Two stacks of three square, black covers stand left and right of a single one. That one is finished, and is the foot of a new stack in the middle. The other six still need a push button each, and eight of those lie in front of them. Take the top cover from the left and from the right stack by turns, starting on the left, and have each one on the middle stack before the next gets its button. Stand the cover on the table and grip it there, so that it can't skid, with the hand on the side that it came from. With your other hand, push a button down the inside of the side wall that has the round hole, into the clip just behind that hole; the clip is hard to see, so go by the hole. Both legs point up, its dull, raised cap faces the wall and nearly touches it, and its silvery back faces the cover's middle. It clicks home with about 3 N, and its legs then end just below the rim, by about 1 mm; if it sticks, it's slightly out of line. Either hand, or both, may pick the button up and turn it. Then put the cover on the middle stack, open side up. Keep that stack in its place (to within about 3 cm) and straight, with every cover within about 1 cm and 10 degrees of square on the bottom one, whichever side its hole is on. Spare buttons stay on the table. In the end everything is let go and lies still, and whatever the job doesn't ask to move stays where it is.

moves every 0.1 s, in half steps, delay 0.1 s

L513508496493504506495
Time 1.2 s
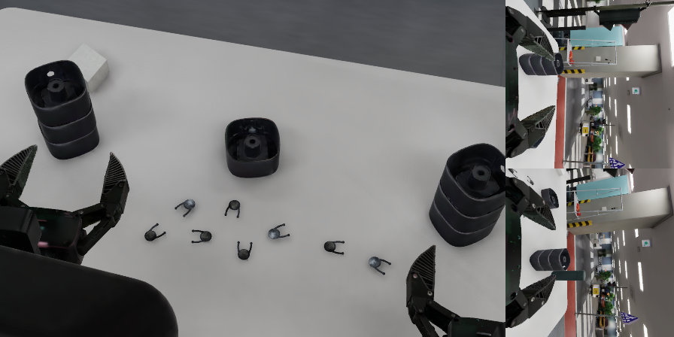C555 R566698358513509599599505486095e523680214 L447697393512498599599499488095e401685252

L527516492484510511500
L558528484472522520486e445496526
L578538476463530529487e436500553
L594532473460538534479
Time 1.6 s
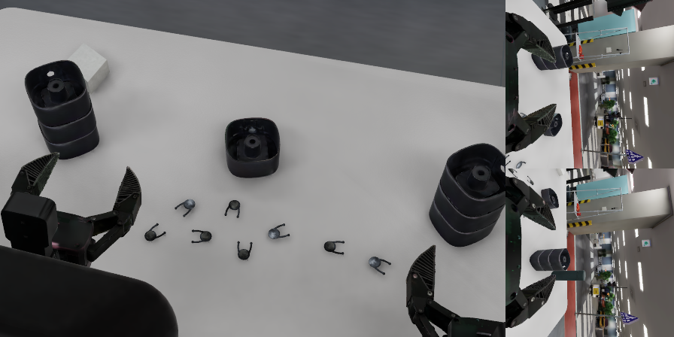C555 R566698358513509599599505486095e523680214 L456706390523523595596511474084e397685257

L601530476459542530484
L600528478461544530478
L597528483463546529484e518500653
L598528485463548525478e522484666
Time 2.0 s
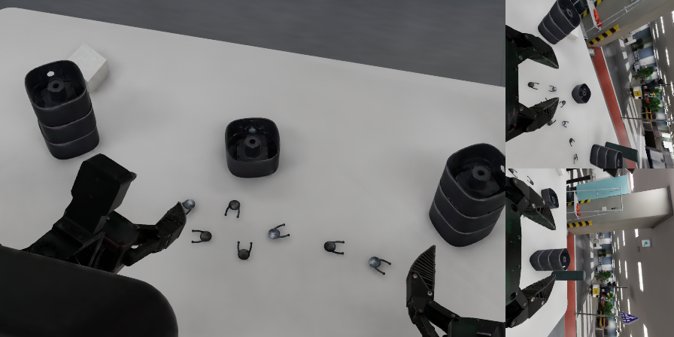C555 R566698358513509599599505486095e523680214 L476717382541559570578516440060e396685279

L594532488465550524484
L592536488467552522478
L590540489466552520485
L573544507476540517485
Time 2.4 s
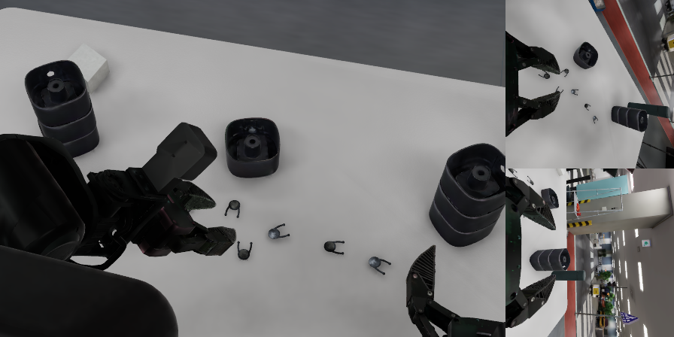C555 R566698358513509599599505486095e523680214 L496727376551580531548504412037e403678308

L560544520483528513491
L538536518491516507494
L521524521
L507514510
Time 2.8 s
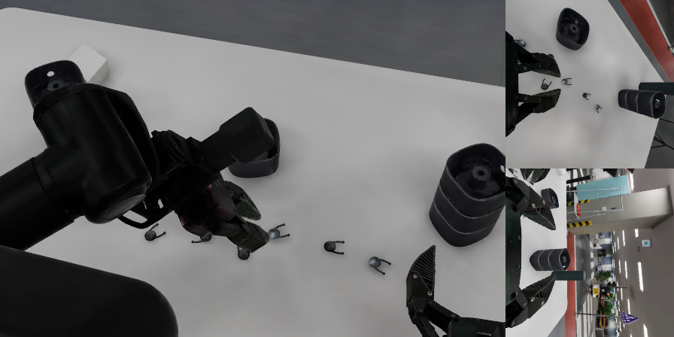C555 R566698358513509599599505486095e523680214 L505734380550584519536500407028e410669322

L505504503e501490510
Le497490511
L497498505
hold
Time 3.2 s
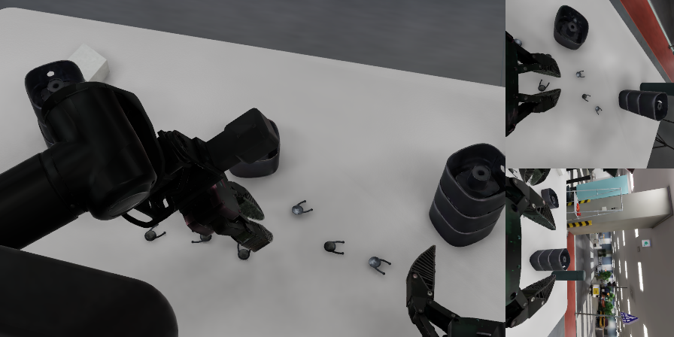C555 R566698358513509599599505486095e523680214 L506734380550584519536500407028e411668324

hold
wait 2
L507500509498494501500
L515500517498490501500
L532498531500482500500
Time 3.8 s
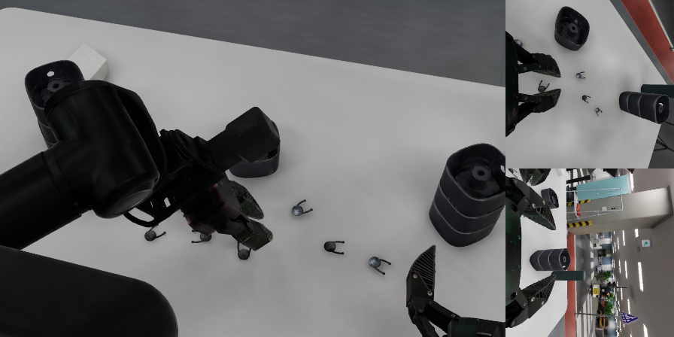C555 R566698358513509599599505486095e523680214 L507734381549585520539499408028e414668324

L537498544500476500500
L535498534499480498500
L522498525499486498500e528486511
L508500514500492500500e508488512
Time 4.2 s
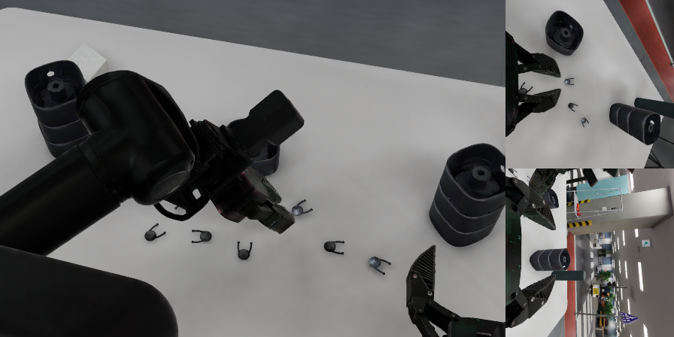C555 R566698358513509599599505486095e523680214 L514734387546585526551499414028e423667324

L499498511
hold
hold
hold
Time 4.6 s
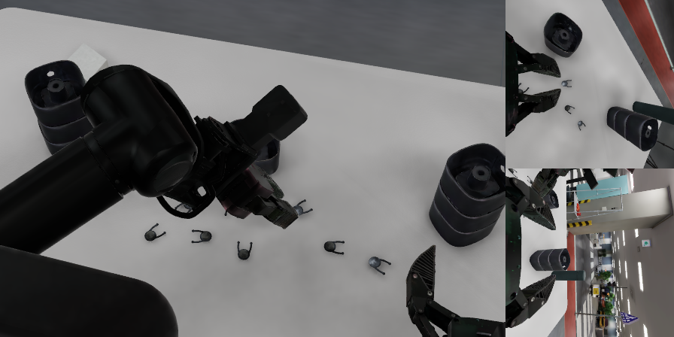C555 R566698358513509599599505486095e523680214 L513734389546585528552500415028e424666325

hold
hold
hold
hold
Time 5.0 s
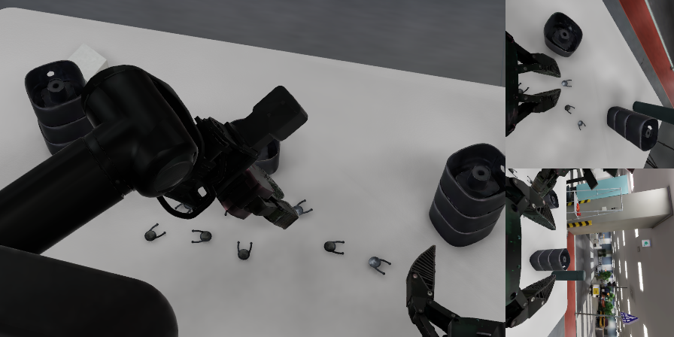C555 R566698358513509599599505486095e523680214 L513734389545585527552500415028e424666325

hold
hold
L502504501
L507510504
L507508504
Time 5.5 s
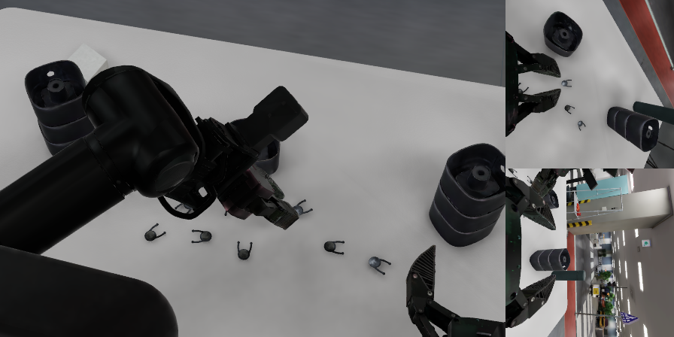C555 R566698358513509599599505486095e523680214 L514735389545585527552500415028e424666325

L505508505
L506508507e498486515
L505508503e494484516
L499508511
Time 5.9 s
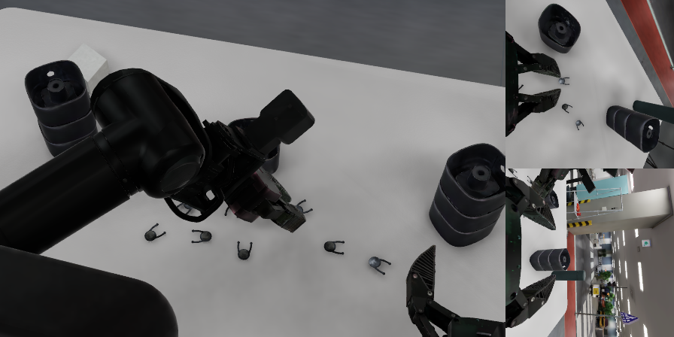C555 R566698358513509599599505486095e523680214 L516736389546585527552499415028e425665326

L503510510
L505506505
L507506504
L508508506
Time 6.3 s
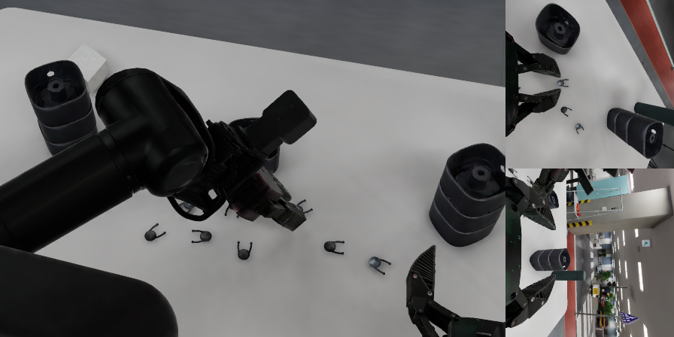C555 R566698358513509599599505486095e523680214 L517738390545585527552500415028e426663327

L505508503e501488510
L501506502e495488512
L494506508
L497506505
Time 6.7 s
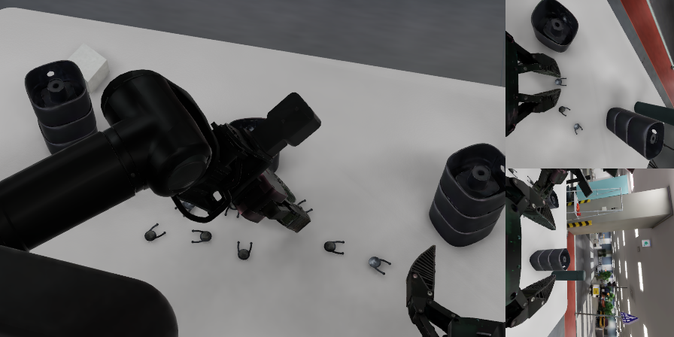C555 R566698358513509599599505486095e523680214 L517740391545585527552500415028e427661328

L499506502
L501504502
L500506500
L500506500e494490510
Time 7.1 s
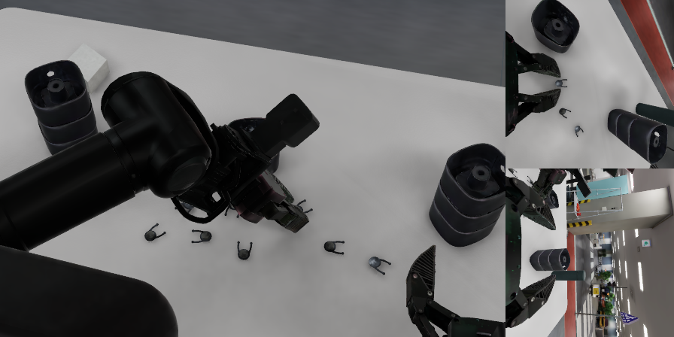C555 R566698358513509599599505486095e523680214 L517741391545585528552500415028e427661329

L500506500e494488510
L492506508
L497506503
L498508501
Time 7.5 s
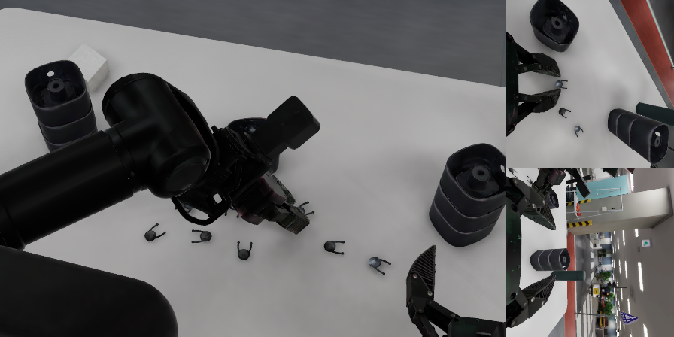C555 R566698358513509599599505486095e523680214 L518741391546585527552500415028e426660330

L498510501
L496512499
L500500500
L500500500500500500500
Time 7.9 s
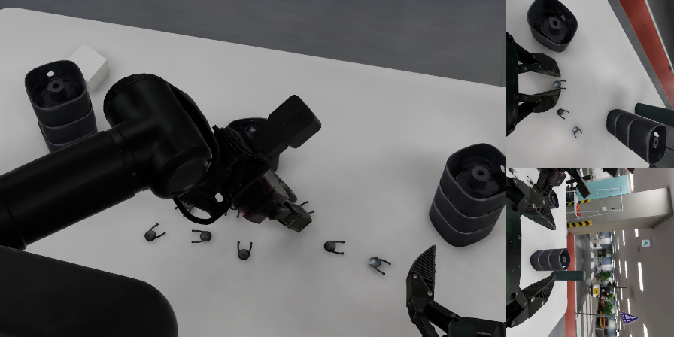C555 R566698358513509599599505486095e523680214 L518741392546584528552500415028e427660330

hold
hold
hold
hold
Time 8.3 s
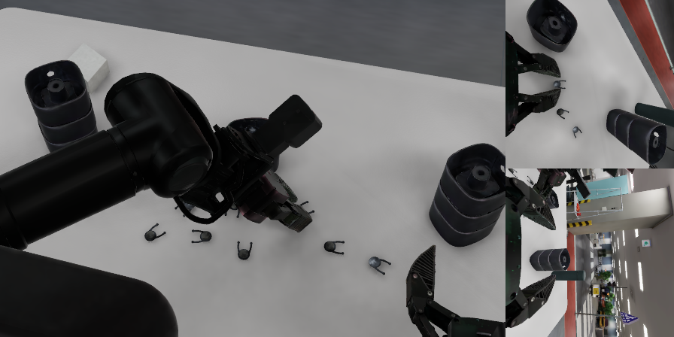C555 R566698358513509599599505486095e525680214 L518741392546584528552500415028e427659330

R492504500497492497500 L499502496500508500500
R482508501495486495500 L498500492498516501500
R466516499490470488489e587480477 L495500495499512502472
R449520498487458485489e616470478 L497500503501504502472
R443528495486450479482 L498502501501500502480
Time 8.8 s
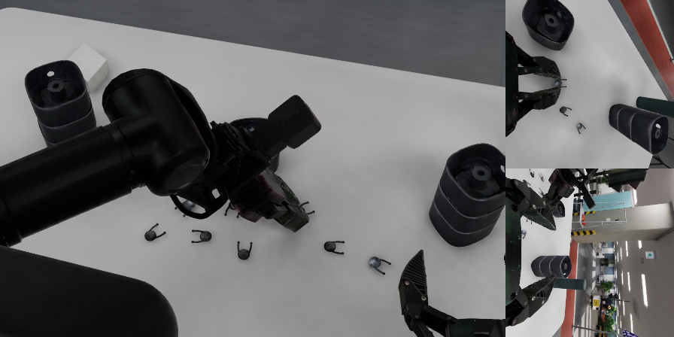C555 R560700358494515599600498506089e536677213 L518741391548584524546499411018e426658331

R437530497488448480487 L498502501501500502482
R442526500491448482484 L498502499500500500482e496490509
R442524500493448483489 L498502499500500500482e496488509
R444524501495446483485 L492490500
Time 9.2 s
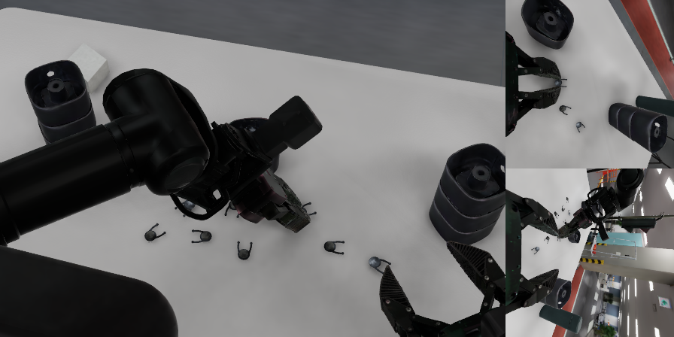C555 R546706357460525588589487544070e553673217 L519741390548584524545499411018e425658332

R442526502498446484489 L493478491
R445524503500446485484 L494460473501512489490
R442526502501446487488 L491450455503526481490
R445524503503446489484 L472460439510542470490
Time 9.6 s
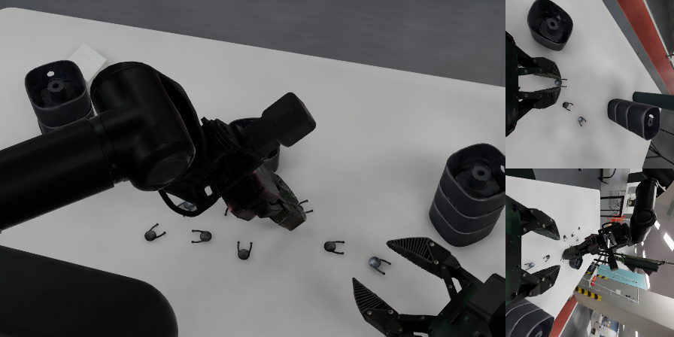C555 R532711355431531565562480576054e563672231 L516734387554581521538499407018e414658332

R443522506504446491489 L469470426516554460490
R446522509504450493486 L453486414517556458490
R444520509507454496490 L452488412519554455490
R446518513506468498492 L453490416520548453490
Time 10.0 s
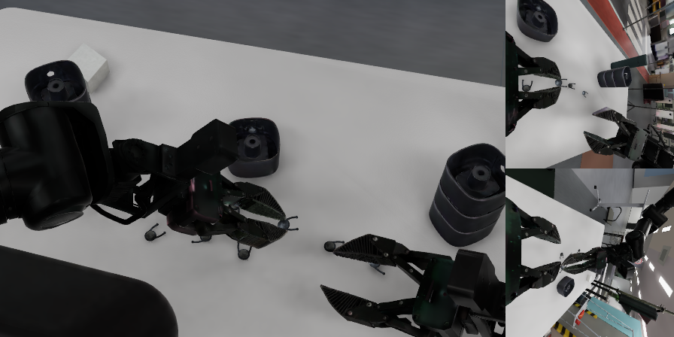C555 R520716354413534536528475593038e564674249 L510726372582557503498509400017e391660327

R447514519502482499500 L454492426520542453490
R449512517500492500500 L464498448515528465485
R452510516 L475500470508514477485
R465508510 L492492488503504487485
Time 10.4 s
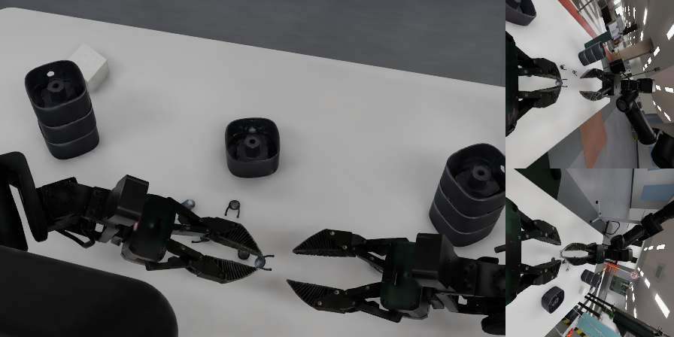C555 R510719358411534529521474594035e560675258 L503726360593536488478525406016e384664321

R475504507 L498492501498498494490
R487502504 L504488505
R494500502 L504488505
L504488505
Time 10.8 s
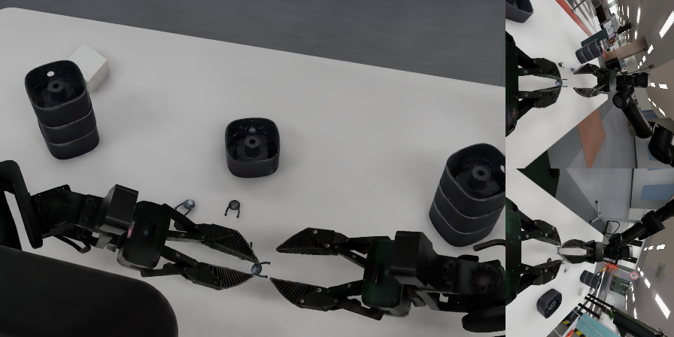C555 R507720358410534529521474594035e559676259 L502726360593535488478526406016e385664320

L504488505
L501492504
L501496502
hold
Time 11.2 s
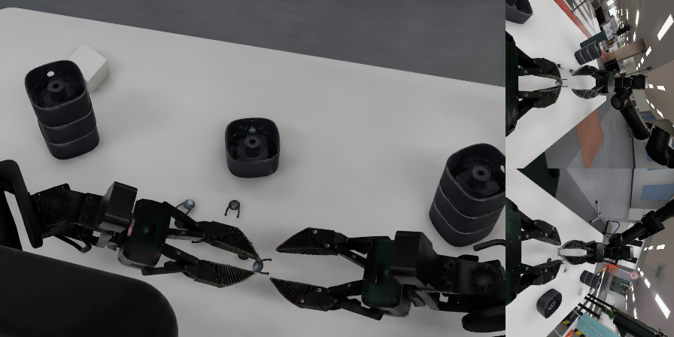C555 R507720358410534529521474594035e558676259 L503725361594533488479525405016e385664320

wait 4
R496504501501498502500
R492508502501496502500
R488508503499496502494
R488506503501498502494
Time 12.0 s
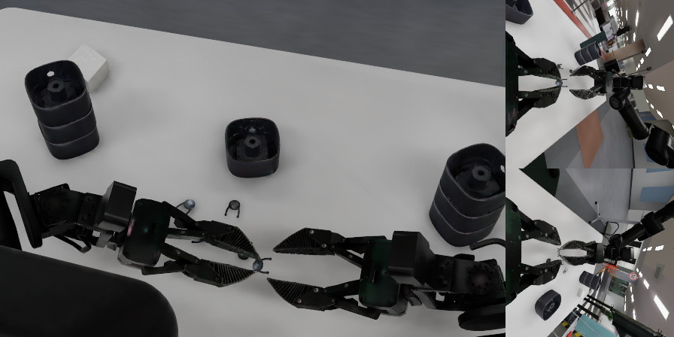C555 R506721359410533527519475595033e557676261 L503725361594533488479525405016e385664320

R494504502500500500466
R498502501500500500469
R500500500500500500479
R502500499500500500481
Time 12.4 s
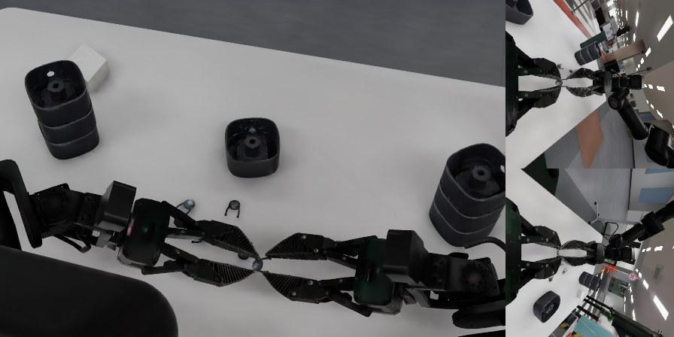C555 R505721359409532527519474595020e556677262 L503725361594533489480525405016e385664320

R502500499500500500481
R502500499500500500481
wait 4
L500500500500502500519
L500500500500502500519
L500500500500500500516
L499500502500498500507
hold
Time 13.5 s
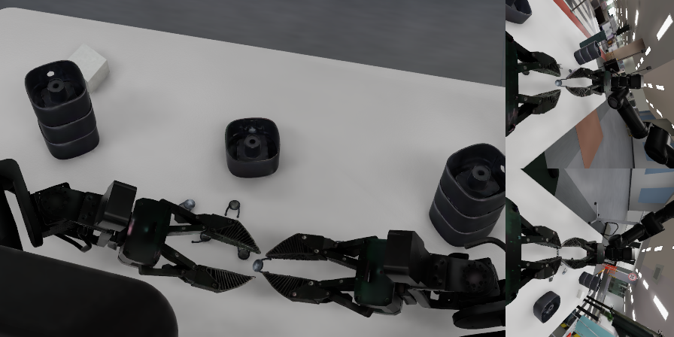C555 R505721359409532527519474595020e557677262 L503724361594533488479525406033e385664320

hold
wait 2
L490498501
L480496504
L463490508499498502500
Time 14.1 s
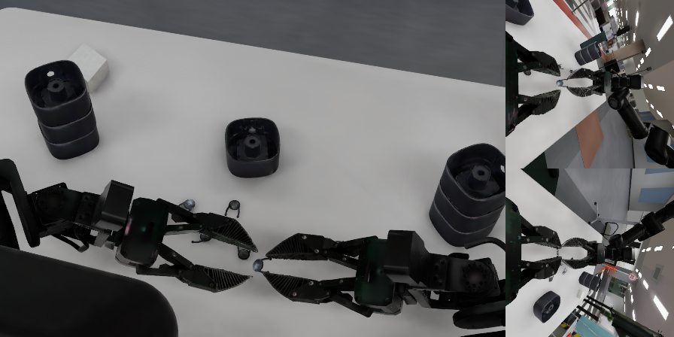C555 R505721359409532527519474595020e557677262 L501724361594533488479525405033e382663320

L447484513497494503500
R502500499 L437482528489478513506
R506500498 L438484538482462524506
R513500496499498496490 L441476542479450529512
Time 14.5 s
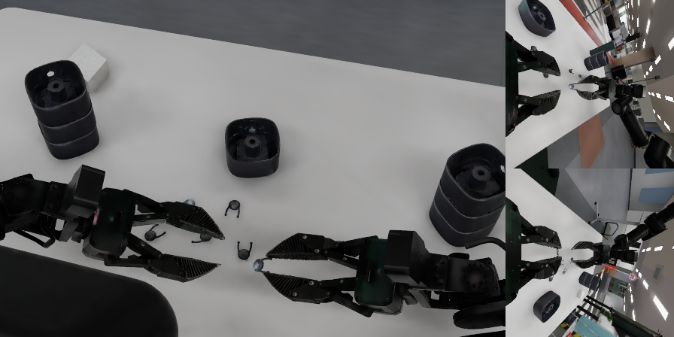C555 R505721359409532527519474595020e557676262 L488723367590543501494514401037e372657318

R517500493498498494490 L445472547477444529510
R515498494496496485490 L445470547478440527514
R509500489493494475490 L446468551482436524510
R505494488493492469490 L446470551485434519513
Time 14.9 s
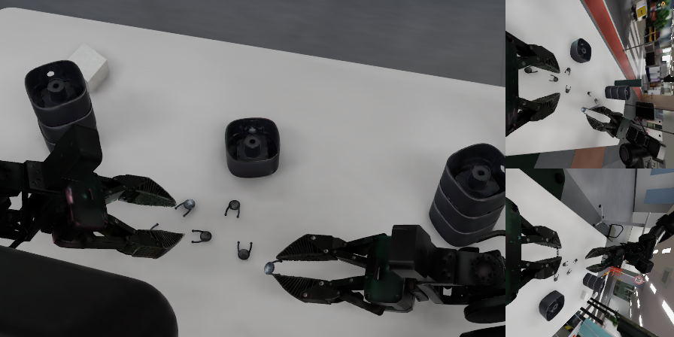C555 R509721358413543524514475596020e561674261 L474721378571564530539500408051e362649316

R503496487493492467490 L444472553488432516510e508512498
R501494487493492467490 L442476554491430513514e517528495
R501492487490490465490 L446478553494428508510
R501490489490490465490 L442480554498428507513
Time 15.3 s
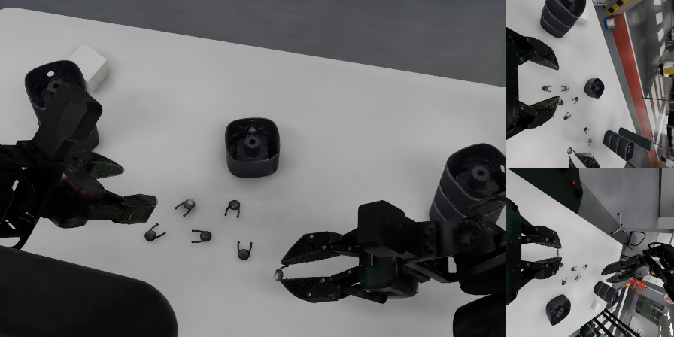C555 R511722356426565516504480598020e566671260 L461716389539573556581501442065e365651316

R502490491493490467490 L442482552501428504509
R501492489493490467490 L442484552508426500513
R501492489491490467490 L443486549512426499510
R502490491491490467490 L445490547516428499514
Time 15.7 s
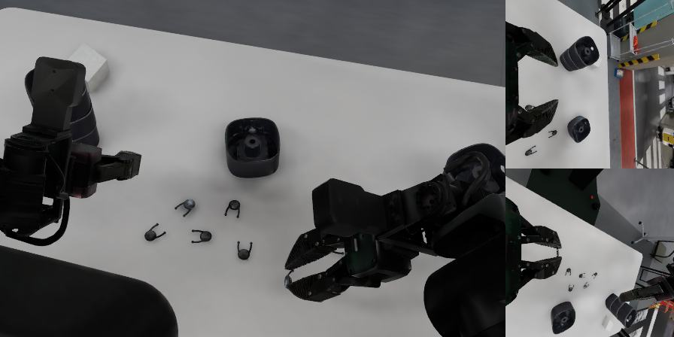C555 R513721354441581508495486599020e568668264 L449713399506571570599504487077e371659315

R502492491491490467490 L443488549520428498510e575564485
R500492492491490469490 L450492552520440496511e574552489
R496492493492490471490 L456496558517452495507
R496494495494492479490e510470541 L467498551512472499505
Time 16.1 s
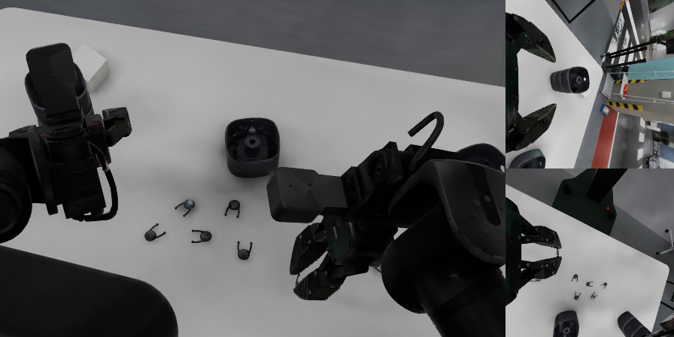C555 R515720352465594498486497599020e569664272 L436710412469559575593501538091e385670314

R495494497496494487490e514468534 L485496542506488500500
R504498499497496490490 L493494525
L499492513e512506499
L501494504e509506495
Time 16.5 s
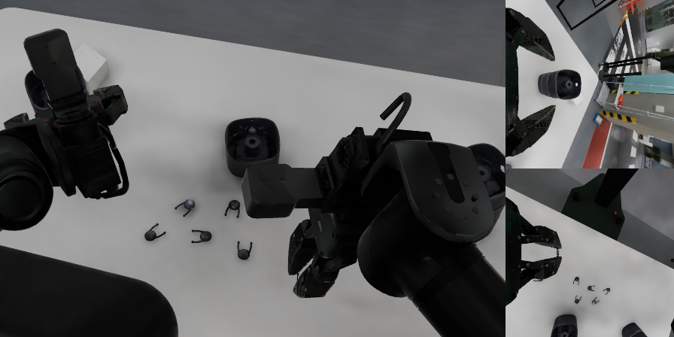C555 R515719351471596495483500599020e570661277 L434710418465557575591500542094e390671315

hold
hold
hold
hold
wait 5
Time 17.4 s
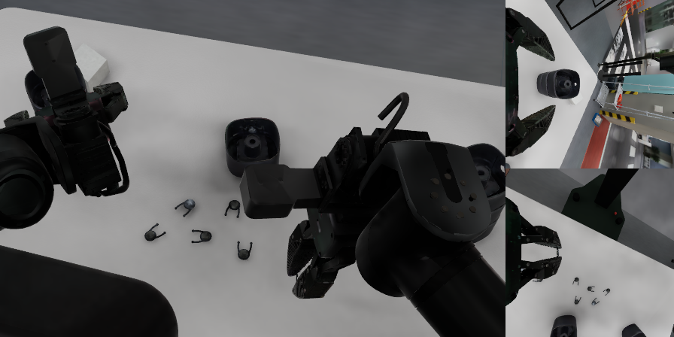C555 R514719351471596495483500599020e570661277 L434710417465557575590500543094e391671315

L499510504
L497518511
L491532521498502501500
L488538530
L483536536
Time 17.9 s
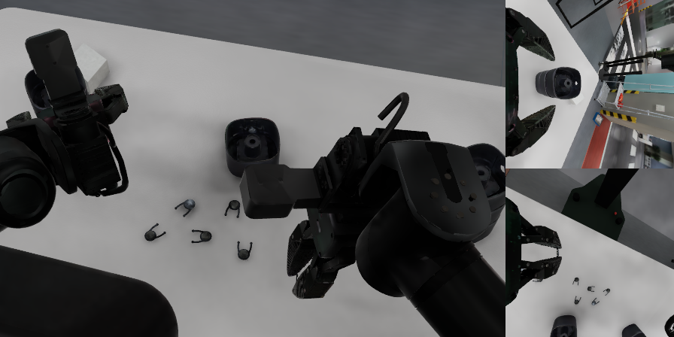C555 R514719351471596495483500599020e570661277 L433715421466557575591500542094e392672315

L483532536e519504501
L485522529e516506499
L488518518
L494510508500500500460
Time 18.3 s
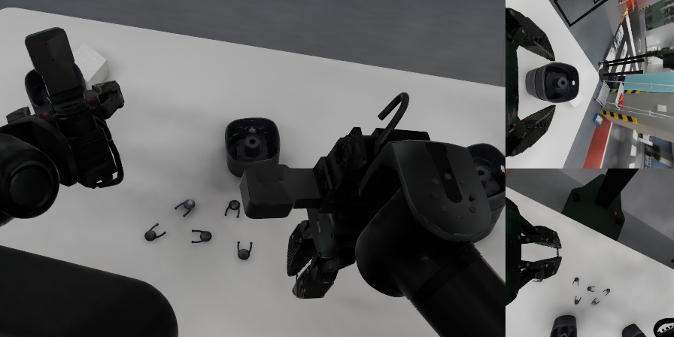C555 R514719351471596495483500599020e570661277 L430720427466557574591500542094e395672316

L497500505502500499460
L499498502502500499460
L499500502500500500460
L498500501500500500460
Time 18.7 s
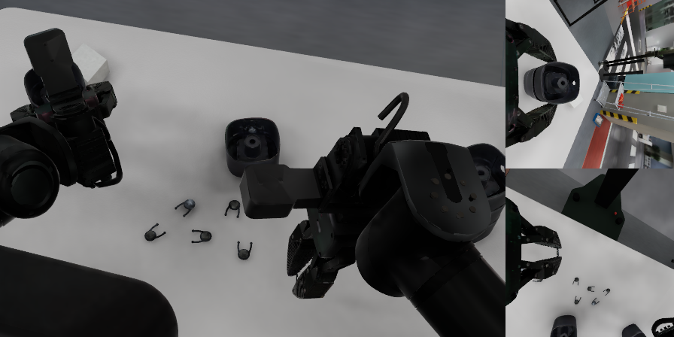C555 R514719351471596495483500599020e570661277 L430720427466557575591500542080e395672316

L499500502500500500460
L501498502
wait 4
L499490498
L499482496
L493468475
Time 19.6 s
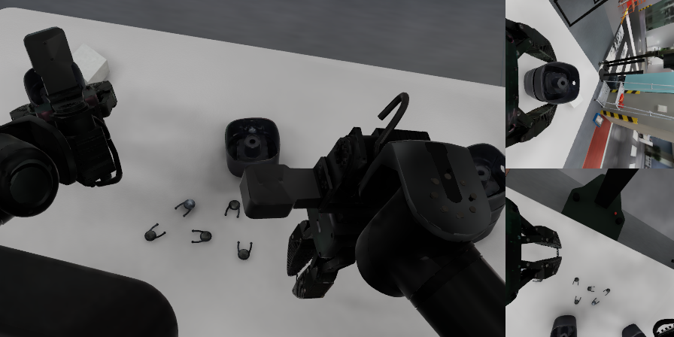C555 R514719351471596495483500599020e570661277 L430719427466557575591500542080e394672315

Re516482504 L488462451
Re518478505 L500482421494512500490
R506498500 L516502402489524499490
L547520402482544501490e438500451
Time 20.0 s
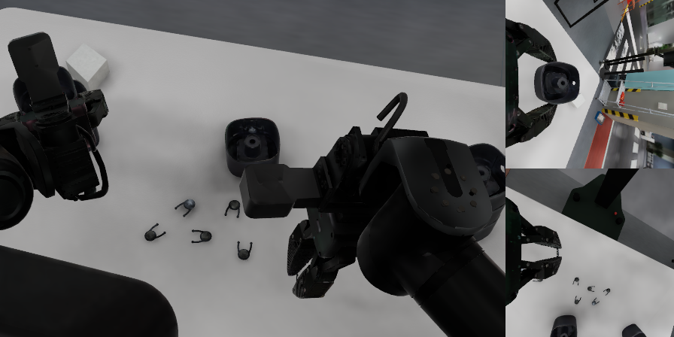C555 R514719351471596495483500599020e571658278 L430714413472560575594501534080e384671310

L576530408475562501490e448490471
Re516480504 L589530417477570498490
Re518478505 L588530423481572499490
R505498503 L594534419485576500490
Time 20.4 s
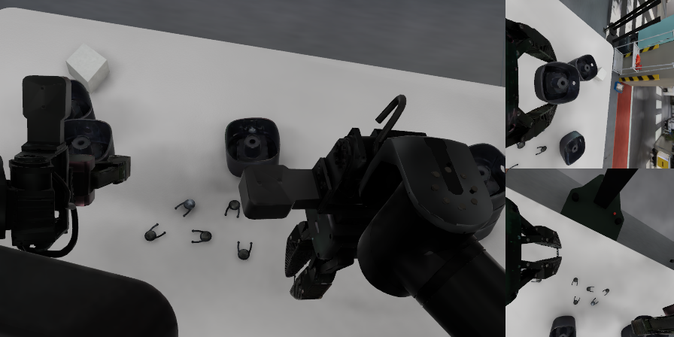C555 R514719351471596495483500599020e572657279 L449721395510573568599502484080e373667307

L594530421491576498490
L592532422496576495490
L592532420500576492490
Re513484503 L591536418506576490490
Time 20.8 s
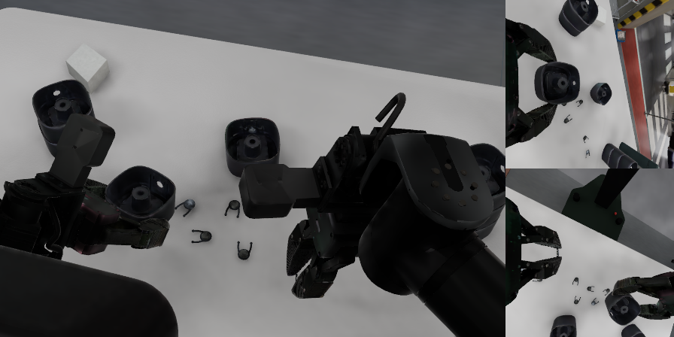C555 R514719351471596495483500599020e573656279 L470728379548573549574496433080e369662309

Re513482503 L593536418511576487490
R496502501 L589540417512570482490
R484504502 L585542418512564482490
R462508506 L565544430509546487490
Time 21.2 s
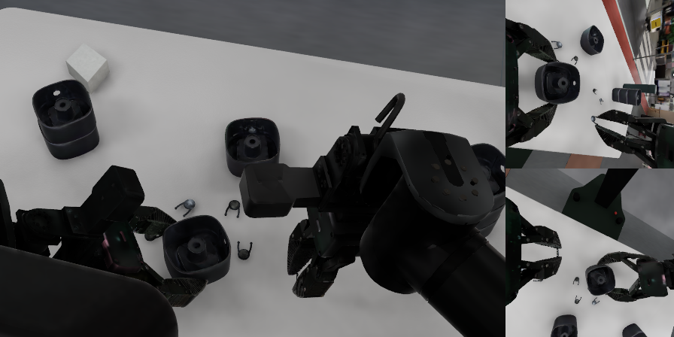C555 R513720351471596495483500599020e573655281 L489734363576561522529498404080e370662310

R449510510 L551542444506530490490e530532489
R443510510 L528532465503514495490e521526486
R447510511 L512524478
R459508510 L502510493
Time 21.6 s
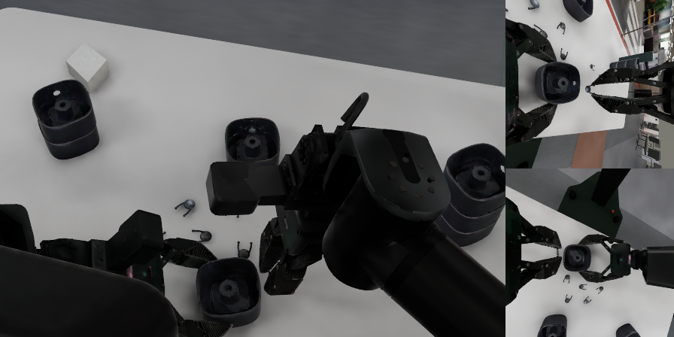C555 R503721354471596495483500599020e568657285 L496740355581557513517500401080e374666309

R473506506 L503506495
R488504503e501490510 L501504496
R494502502e506488507 L501502496
L501502496
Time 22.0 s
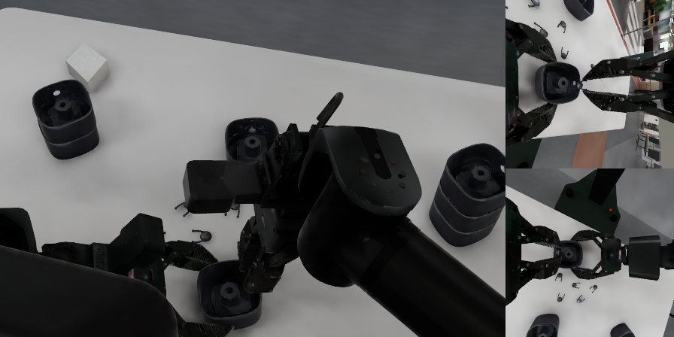C555 R499722354471595495483500599020e565658287 L496740355581557513517499401080e375667309

L501502496
L499502496
hold
hold
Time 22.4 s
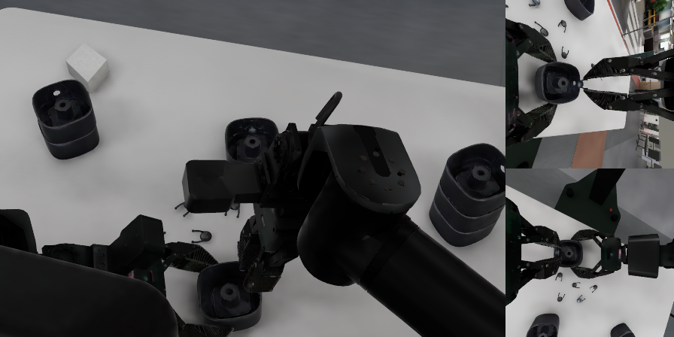C555 R499722354471596495483500599020e566657288 L496740354581557513517499401080e375667309

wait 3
L500502500
hold
L500506500
L500508500
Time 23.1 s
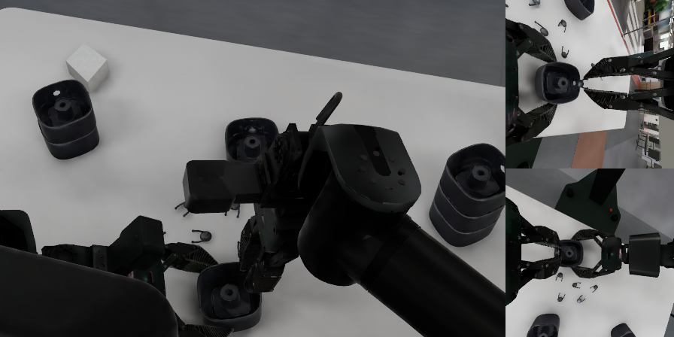C555 R499722354471596495483500599020e566657288 L496741355581557513517500401080e375667309

L502508499
L502506499
L501506498
L501508498
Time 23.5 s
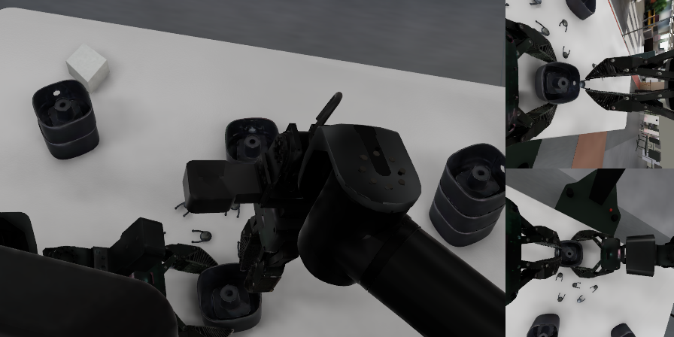C555 R499722354471596495483500599020e566657288 L496742355581557514517500401080e375667309

L501508498
L501508498
L499508498
L500500500
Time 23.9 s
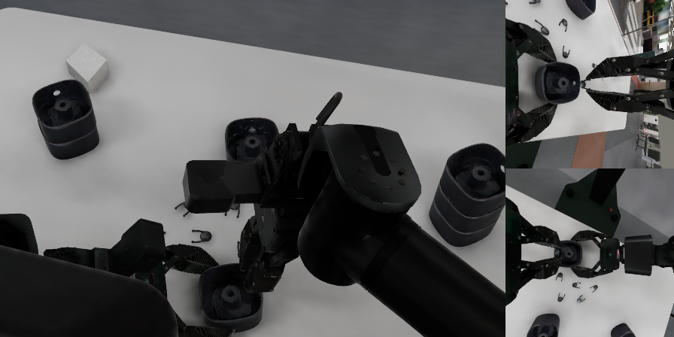C555 R499722354471596495483500599020e566657288 L497742355581557514517500401080e376668309

hold
hold
hold
hold
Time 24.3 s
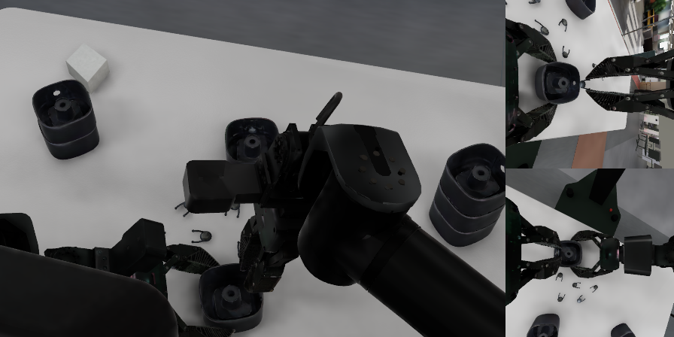C555 R499722354471596495483500599020e566657288 L497742355581557514517500401080e376668309

R502508501
R505516503 L500502500
R505520503502502499490
R502520501
R504520499
